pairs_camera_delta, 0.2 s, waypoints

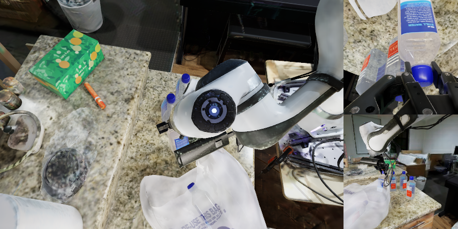R 11 24 681, -15 7 99, -91 38 -17, 32. Camera 808, 1 -44 -90

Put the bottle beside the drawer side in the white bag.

position x=-7 y=+3 z=-10 rotation rx=-3.0 ry=+1.5 rz=-0.3 grip=-32
